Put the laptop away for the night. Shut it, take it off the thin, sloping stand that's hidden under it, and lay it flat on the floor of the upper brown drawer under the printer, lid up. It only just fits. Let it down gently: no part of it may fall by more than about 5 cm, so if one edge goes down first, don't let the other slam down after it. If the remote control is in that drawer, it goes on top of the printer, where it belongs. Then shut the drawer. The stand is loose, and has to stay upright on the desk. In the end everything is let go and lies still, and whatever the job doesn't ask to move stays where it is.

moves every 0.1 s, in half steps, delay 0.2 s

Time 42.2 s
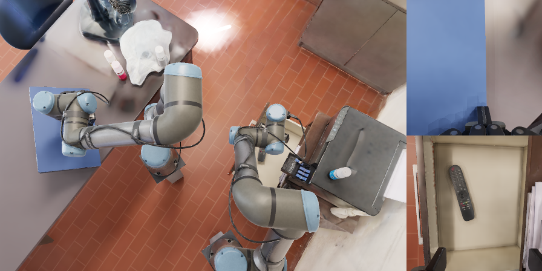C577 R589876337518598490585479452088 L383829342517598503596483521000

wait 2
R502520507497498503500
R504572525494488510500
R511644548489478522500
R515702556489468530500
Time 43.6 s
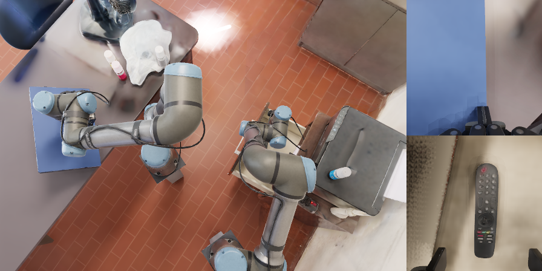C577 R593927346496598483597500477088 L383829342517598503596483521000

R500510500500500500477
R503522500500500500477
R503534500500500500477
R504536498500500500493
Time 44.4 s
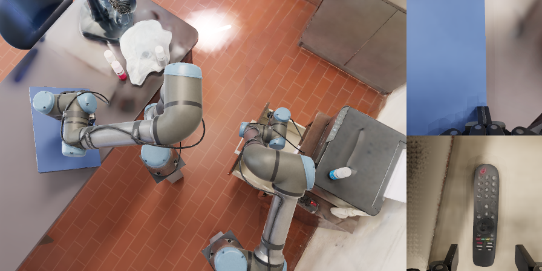C577 R593934346496598483597500477065 L383829342517598503596483521000

R504530498
R504530498
R504536498
R504536498
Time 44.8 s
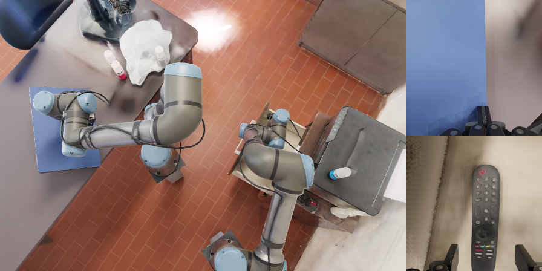C577 R594940346496598483597500477065 L383829342517598503596483521000

R504536498
R504534498
R504534498
R504530498
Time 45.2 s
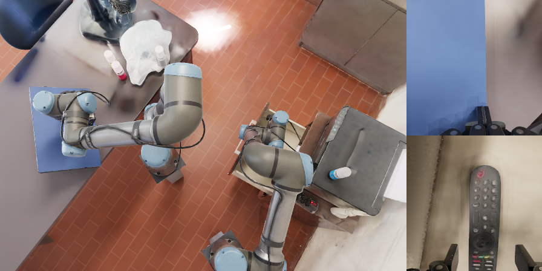C577 R594946345496598483597500477065 L383829342517598503596483521000

R503526497
R500524497
R500524497
R500522497
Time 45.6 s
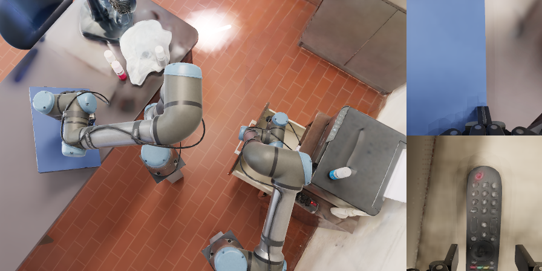C577 R595950345496598483597500477065 L383829342517598503596483521000

R501520499
R501518499
R501516499
R500514497
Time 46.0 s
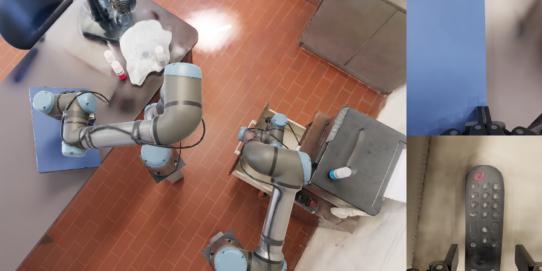C577 R595954345496598483597500477065 L383829342517598503596483521000

R501514499
R501514499
R501512499
R501510499
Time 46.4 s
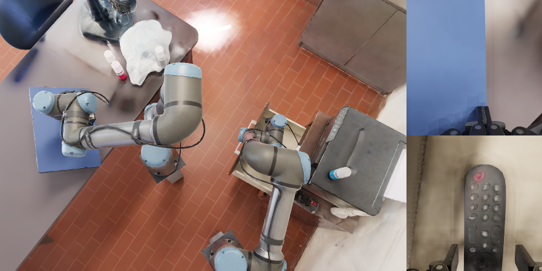C577 R595956344496598483597500477065 L383829342517598503596483521000

R501510499
R501510499
R501508499
R501506499
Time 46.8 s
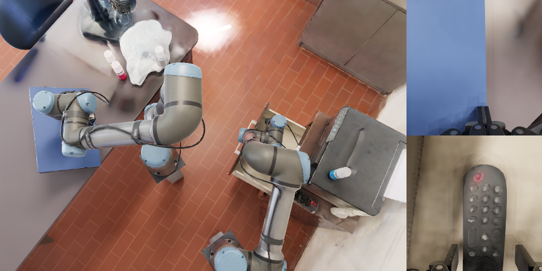C577 R595957344496598483597500477065 L383829342517598503596483521000

R501506499
R501508499
R501508499
R500508500
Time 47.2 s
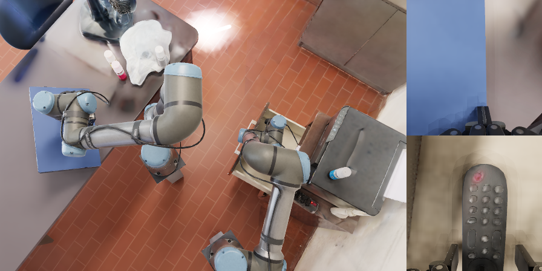C577 R595958344496598483597500477065 L383829342517598503596483521000

R500508500
R500508500
R500508500
R501508499
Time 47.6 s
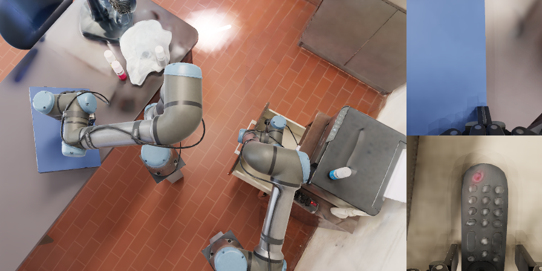C577 R595959344496598483597500477065 L383829342517598503596483521000

R501506499
R500504500500500500460
R500502500500500500460
R500502500500500500460
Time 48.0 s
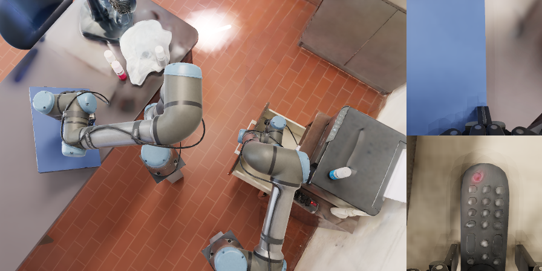C577 R595960344496598483597500477064 L383829342517598503596483521000

R500502500500500500460
R500502500500500500460
R500502500500500500460
R500502497500500500460
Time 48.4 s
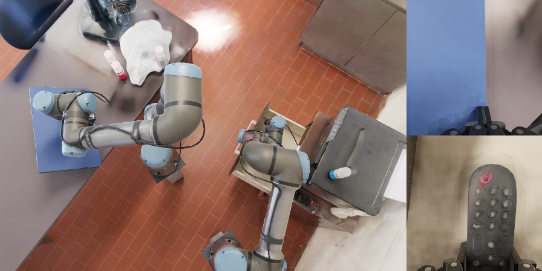C577 R595960344496598483597500477044 L383829342517598503596483521000

hold
hold
hold
hold
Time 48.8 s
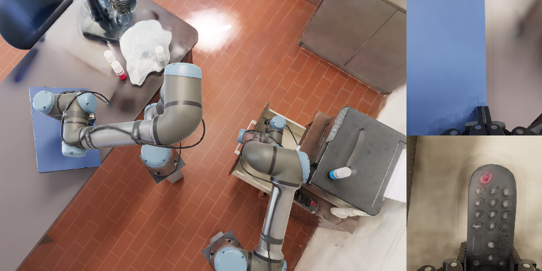C577 R595960344496598483597500477044 L383829342517598503596483521000

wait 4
R499454504
R499408510
R495368514
R491368513
R486368509
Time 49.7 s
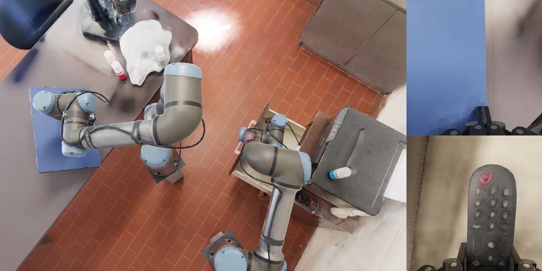C577 R595948345496598483597500477044 L383829342517598503596483521000

R486366509
R486366509
R488366508
R488368508
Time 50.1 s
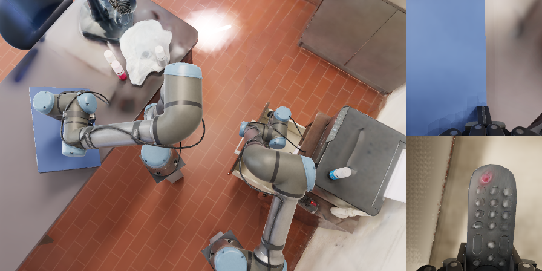C577 R593924346496598483597500477044 L383829342517598503596483521000

R488368508
R492366506
R495366503
R506366500
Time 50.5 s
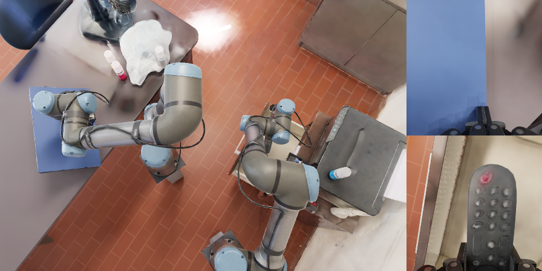C577 R591901347496598483597500477044 L383829342517598503596483521000

R511368499
R528368498
R539372495
R549374493
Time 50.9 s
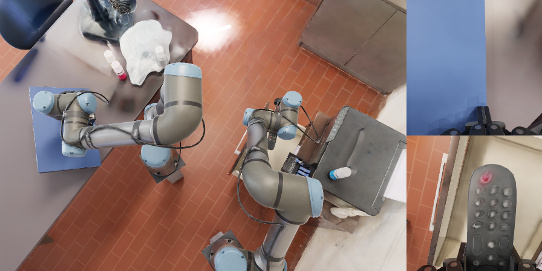C577 R593878347496598483597500477044 L383829342517598503596483521000

R551376491
R551376491
R551376491
R549376493
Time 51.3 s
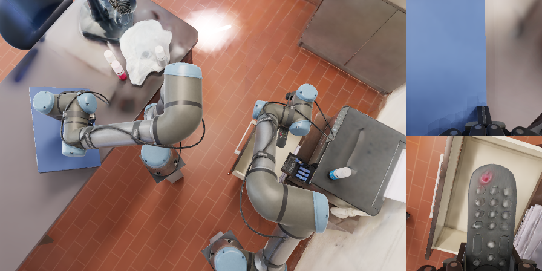C577 R601856345496598483597500477044 L383829342517598503596483521000

R551376491
R553376491
R553376488
R563384484
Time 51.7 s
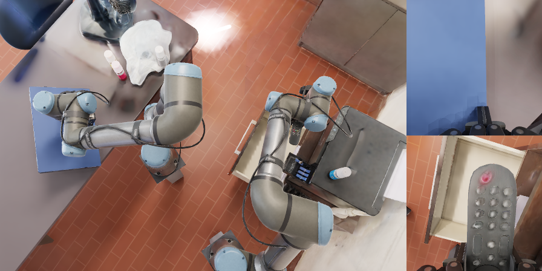C577 R610835344496598483597500477044 L383829342517598503596483521000

R571392475
R586406464
R591416458
R596426452
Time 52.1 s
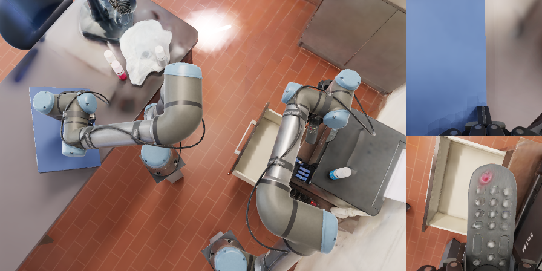C577 R623815340496598483597500477044 L383829342517598503596483521000

R596430452
R598430450
R599430452
R599430452
